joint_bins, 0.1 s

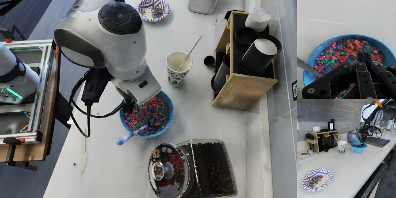R joints -15 4 -8 -132 1 134 -14, 470 -197 81, -3 2 -100, 17 99 1, 6. Camera 512 -469 651, 2 45 -90, 100 -7 -1

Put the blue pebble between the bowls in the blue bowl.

128 128 128 128 128 128 128 1
